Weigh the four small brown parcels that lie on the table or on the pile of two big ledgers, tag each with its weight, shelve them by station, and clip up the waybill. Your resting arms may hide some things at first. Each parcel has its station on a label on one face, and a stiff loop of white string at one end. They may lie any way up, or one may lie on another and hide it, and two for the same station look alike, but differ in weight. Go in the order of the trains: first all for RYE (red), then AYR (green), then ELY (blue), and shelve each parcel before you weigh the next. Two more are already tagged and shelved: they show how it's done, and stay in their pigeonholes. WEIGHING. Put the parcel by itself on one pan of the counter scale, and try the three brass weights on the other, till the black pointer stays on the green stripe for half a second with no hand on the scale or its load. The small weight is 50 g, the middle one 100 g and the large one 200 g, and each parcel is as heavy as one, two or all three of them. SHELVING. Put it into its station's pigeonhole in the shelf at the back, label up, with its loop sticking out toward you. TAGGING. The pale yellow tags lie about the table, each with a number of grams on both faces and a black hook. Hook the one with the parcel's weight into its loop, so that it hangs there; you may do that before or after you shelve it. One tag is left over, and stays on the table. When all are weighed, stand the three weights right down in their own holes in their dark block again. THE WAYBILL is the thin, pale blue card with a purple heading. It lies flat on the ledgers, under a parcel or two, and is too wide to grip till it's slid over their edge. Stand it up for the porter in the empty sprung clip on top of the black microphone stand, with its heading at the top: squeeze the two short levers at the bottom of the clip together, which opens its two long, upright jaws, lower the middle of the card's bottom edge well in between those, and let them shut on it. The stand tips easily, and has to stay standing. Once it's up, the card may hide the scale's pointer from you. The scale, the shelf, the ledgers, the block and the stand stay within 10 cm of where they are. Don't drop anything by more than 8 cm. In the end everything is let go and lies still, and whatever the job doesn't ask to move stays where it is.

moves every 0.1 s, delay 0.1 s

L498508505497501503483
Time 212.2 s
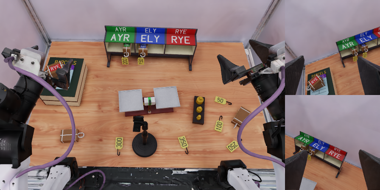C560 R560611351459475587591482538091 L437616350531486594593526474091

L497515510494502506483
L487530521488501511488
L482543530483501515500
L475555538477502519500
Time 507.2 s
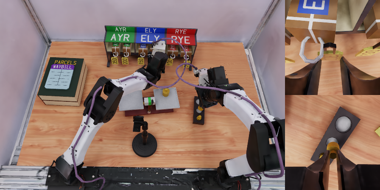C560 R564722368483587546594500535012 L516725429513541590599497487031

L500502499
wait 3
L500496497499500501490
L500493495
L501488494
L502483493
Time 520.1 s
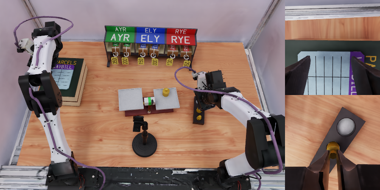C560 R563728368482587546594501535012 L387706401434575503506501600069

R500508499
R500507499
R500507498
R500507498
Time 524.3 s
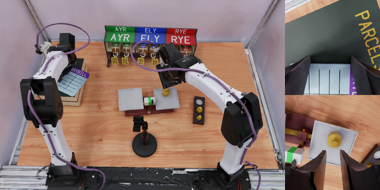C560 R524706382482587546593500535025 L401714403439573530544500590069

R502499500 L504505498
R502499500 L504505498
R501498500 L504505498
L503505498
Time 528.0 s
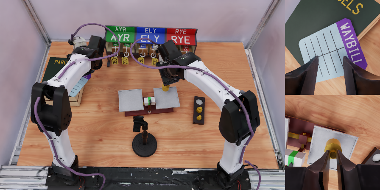C560 R523705384482587546593500536012 L423703396434561543572538558041

R508477498500499500490 L502463484484512545500
R514470499 L504465486484513545500
R531466500502497502490 L506470487484513545500
R546468497502497502490 L508471488485514544500
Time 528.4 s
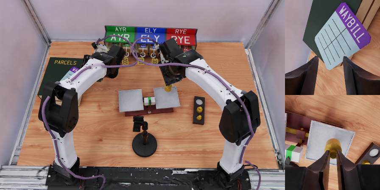C560 R526703384484589544593499536012 L431700390427549547565571527041

R561479496505496503490 L510473491487514542500
R569492495507496504490 L512476493488515540500
R567517494507495503490 L510482497492513536500
R560532500508495502490 L508488500495512532500
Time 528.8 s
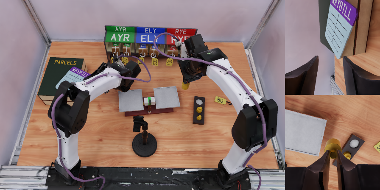C560 R547700383484588544594500534012 L439702384424538553541591493041

R542541503508495502490 L501491505501507524500
R529543504507495502490 L497492508507503517500
R512532504506496503490 L496496518515500509500
R501523504506496503490 L496501524520499504500
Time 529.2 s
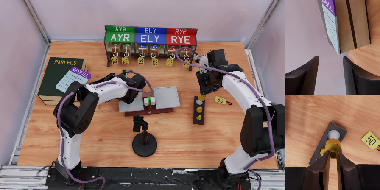C560 R566717378486590541595500532012 L441708381425533557521594474041

R495509507506497503490 L492504528521498503500
R494502507506497503490 L487502530520497503500
R494498507505498503490 L482493526518495505500
R494498505504498503490 L477485521515494507500
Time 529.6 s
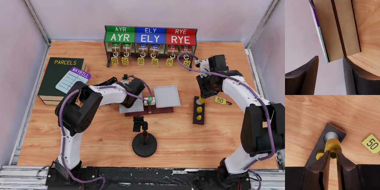C560 R567721379485589543594499534012 L441717383427532561520595474041

R494499503503498502490 L481480515514493506500
R494499502502498502490 L486476513514493505500
R496499501502499502490 L490473512515493504500
R497498501 L490473511516493504500
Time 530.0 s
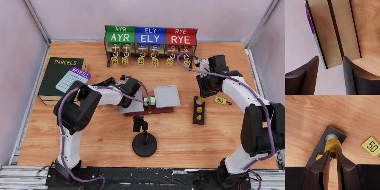C560 R566721379484588544594500535012 L438719385427531561517595473041

R498498501 L490474510516492503500
R499497501 L489474509516492503500
R499496501 L489474507515492504500
R500497500 L493476506514494504500
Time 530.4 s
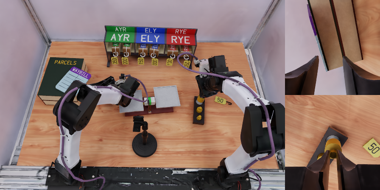C560 R566722379482588545594501535012 L437718386426529561517595476041

R500497500 L498478504511495503500
R500498500 L500482503508497503500
L500486501505498503500
L498494497501499503500
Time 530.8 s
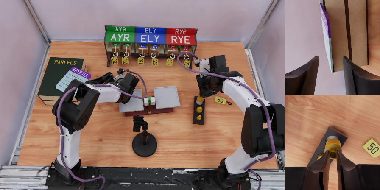C560 R566721380482587546594501535012 L436714389423522560517598486041

L498498496
L499500497
L499501497
L499501498
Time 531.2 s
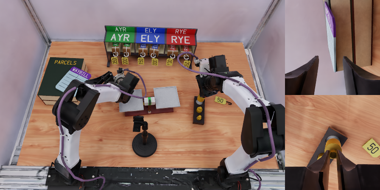C560 R566721380482587546594501535012 L436712388422519560515598488041

L499501498
L499501498
L500501498
hold
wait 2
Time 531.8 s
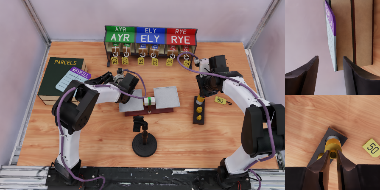C560 R566721380482587546594501535012 L436712388422519560515598488041

hold
R500503500 L498503507502501498500
R500506500501500500490 L496504514504502497500
R500510498 L490504519504502497500
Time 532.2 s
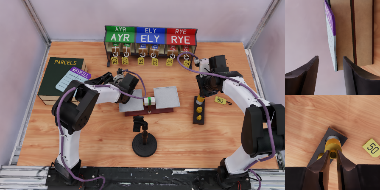C560 R566721380482587546594501535012 L435713388422519560514598486041

R500512497500500500490 L484503523504502496500
R500507499 L482501521503501497500
R499502502 L483502517501501498500
R499500504 L491500514
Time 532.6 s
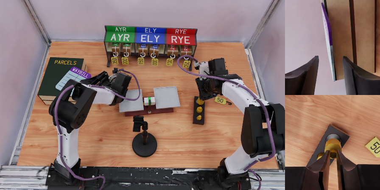C560 R566724378482588545594501535012 L429715391422520559514598486041

R499500503 L498500511502502498500
R499501502 L502500508502502497500
L502501506502502497500
L502502506502501497460
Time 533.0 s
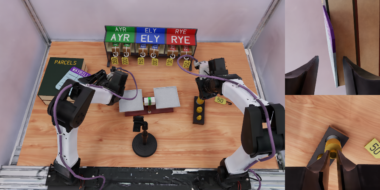C560 R566724379482587546594501535012 L427714392422519559513598485041

L501502505502501497460
L501501505502501498474
L501504504
R500502499 L501505504
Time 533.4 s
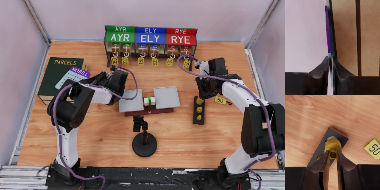C560 R566723379482587546594500535012 L428713393422518560514598488005

R500502499 L501506503
R500502499 L501506502
L501506502
L501506501
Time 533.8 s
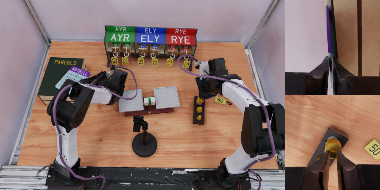C560 R566724379482587546594500535012 L427713393422518560514598489004

L501506501
L501494502499501499496
L502482502
L501472502
L501462501
L501465500
L500472498
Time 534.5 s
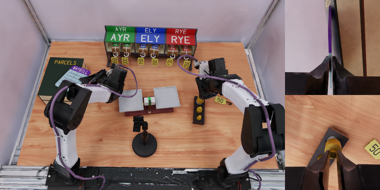C560 R566724379482587546594500535012 L428710395424522561516597484004

L499478496503497502497
L498480496504496502497
L498479496505496502497
L498478497506496502497
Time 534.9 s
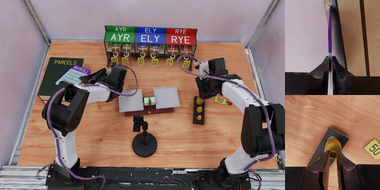C560 R566724379482587546594500535012 L428709395426525562516597481004

L498479497506496502497
L498481497506496502497
L498486497505496502497
L499493497502497502497
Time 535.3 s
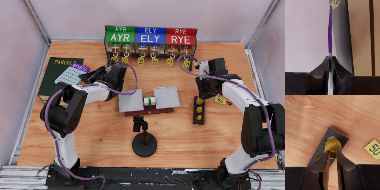C560 R566724379482587546594500535012 L428705395425522562516597485004

L499499498
hold
L500503499
L500503500
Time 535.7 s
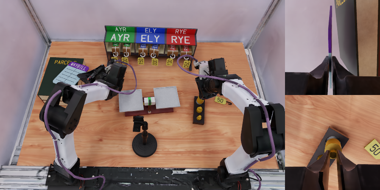C560 R566724379482587546594501535012 L427703394423520560515598487004

L501503500
L500503500
L501503500
L500503501
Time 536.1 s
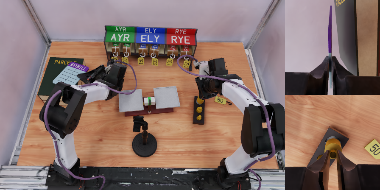C560 R566724379482587546594501535012 L427703394423520560515598487004

L500502501
L500502501
R500503500 L501502501
R500507500 L501502501
R500510500 L501502501
R500511501 L501502501
R500510503 L501502501
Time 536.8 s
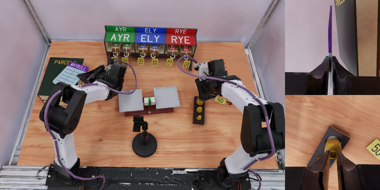C560 R566726378482588545594501535012 L427703394423520560515598487004

R499513502 L500502501
R499513502 L500502501
R500512501 L500502501
R500511498 L501502501
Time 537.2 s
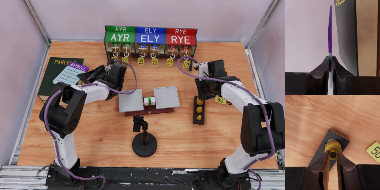C560 R565726380482586548594501535012 L427703394423520560515598487004

R501509496 L501502500
R501505496 L501502500
R501505496
R501505496
R501505496
R501505496
R501505496
R501505496
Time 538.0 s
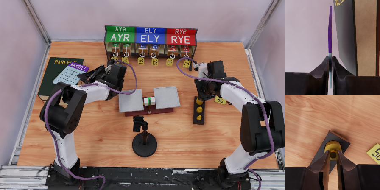C560 R565728380482586548594501535012 L427703394423520560515598487004

R501505496
R501506496
R501505496
R502488495
R503471493
R502471493
R502473494
R503478496
R502481499
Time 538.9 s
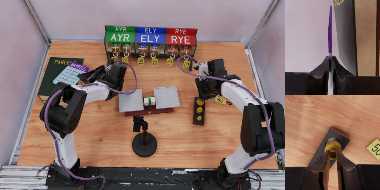C560 R565725378482588544594501535012 L427703394423520560515598487004

R501484505504499500490
R501488508505499500490
R501496507504499500490
R501504504
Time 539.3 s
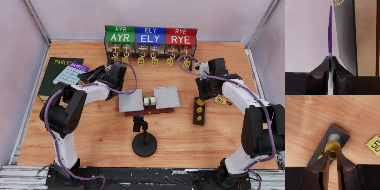C560 R566723377482588544594501535012 L427703394423520560515598487004

R501504504
R501504504
R501504503
R501504502
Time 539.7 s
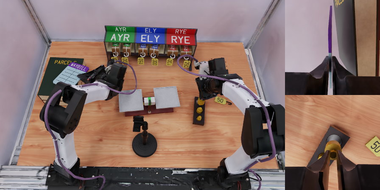C560 R565723378482588545594501535012 L427703394423520560515598487004

R501504501
R502504500
R501502500
R501501501
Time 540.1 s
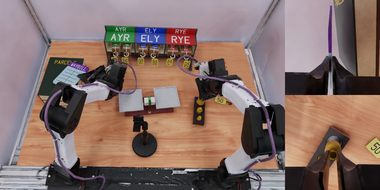C560 R565724378482587546594501535012 L427703394423520560515598487004

hold
hold
hold
hold
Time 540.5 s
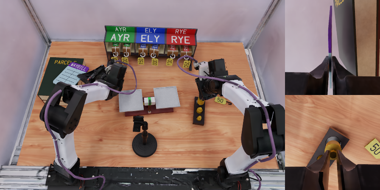C560 R566724378482587546593500536012 L427703394423520560515598487004

R500493499504500502490
R501485498509500505490
R500485498509500505490
R500484501508500504490
R499486507507500502490
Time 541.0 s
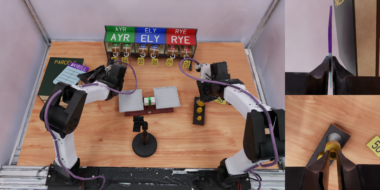C560 R566723376480585549593501536012 L427703394423520560515598487004

R498493506504500502490
R499499504503500501490
R499502505503500501490
R499506503
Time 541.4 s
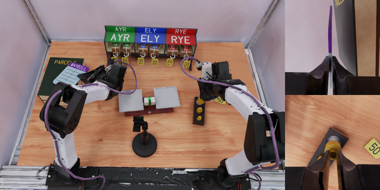C560 R566722378479583552593501536012 L427703394423520560515598487004

R499509501501500501490
R500507501
R500504501
R500502502
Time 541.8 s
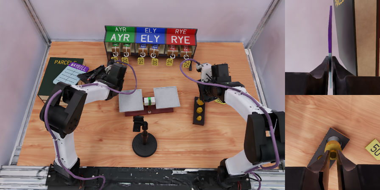C560 R566723377479582553593501536012 L427703394423520560515598487004

R500502502
R500502501
R500502501
R500502501
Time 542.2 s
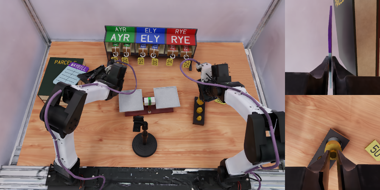C560 R565723378479582554593501536012 L427703394423520560515598487004

R500503500
R500503500
R500503500
R500503499
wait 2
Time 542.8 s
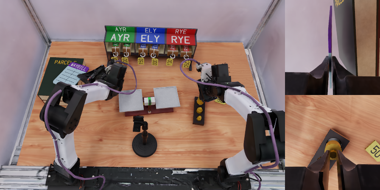C560 R565724378478582553593501536012 L427703394423520560515598487004

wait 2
R499492501
R499485502
R499485502
R499485502
R499486504
R499487503
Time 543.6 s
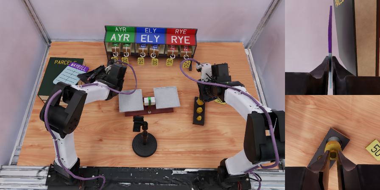C560 R566724377479583552593501536012 L427703394423520560515598487004

R499490505
R498493507503500500490
R499498505
R499503503501500500490
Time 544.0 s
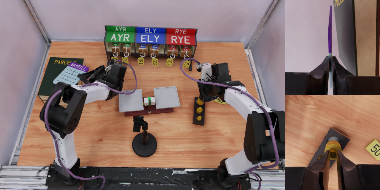C560 R566723378479583552593501536012 L427703394423520560515598487004

R499503503
R499503501
R499503501
R499503501
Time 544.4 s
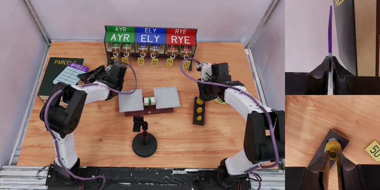C560 R565723378478582553593501536012 L427703394423520560515598487004

R499503501
R499503501
R499502500
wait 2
R501502499
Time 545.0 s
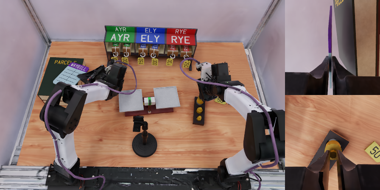C560 R565723379478582553593501536012 L427703394423520560515598487004

R501502499
R501502499
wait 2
R499493500
R499486500
R499486500
R500486501
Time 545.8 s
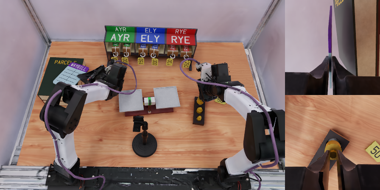C560 R565724378478582552593501536012 L427703394423520560515598487004

R499485503
R499485505
R499488507503501500490
R499491508504500500490
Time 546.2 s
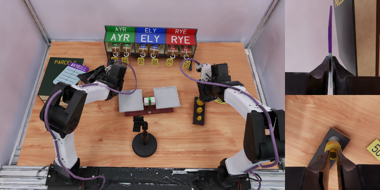C560 R566724377479583551593502536012 L427703394423520560515598487004

R499496506503500500490
R499501504
R499501503
R500501502
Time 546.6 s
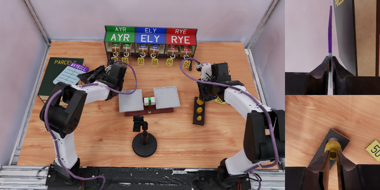C560 R565723378478582552593502536012 L427703394423520560515598487004

R500502501
R500503499
R500503499
R500503499
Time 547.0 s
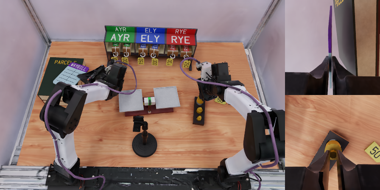C560 R565723379478582553593501536012 L427703394423520560515598487004

R500503499
hold
hold
hold
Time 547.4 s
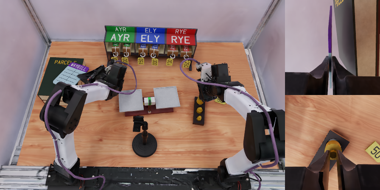C560 R565724379478582553593501536012 L427703394423520560515598487004

hold
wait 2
R500503499
R500507499
R500510499
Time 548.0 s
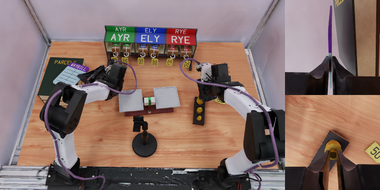C560 R565724379478582554593501536012 L427703394423520560515598487004

R499511500
R499512502
R499513501
R499511500
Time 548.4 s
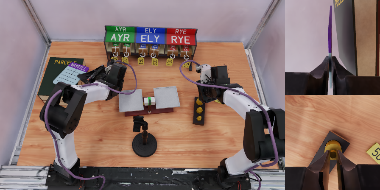C560 R565727379478581554593501536012 L427703394423520560515598487004

R499506500
R499505500
R499505499
R499505499
R499505499
R499505499
R499505499
R499505499
R499504499
R499504499
R500504499
R499504499
R499505499499500500514 L504496495501502494497
R499504499499500500514 L508491489502504489497
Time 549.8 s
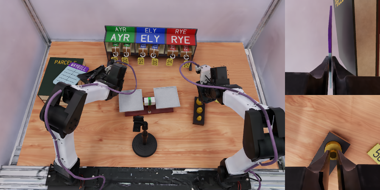C560 R565728379478581554593501536012 L427704394423520560515598487004

R499504499499500500513 L515479482507508480497
R501502497 L523465477513511472497
R501490492497500501500 L528456474519514464497
R500480487496499502500 L531456472520516459497
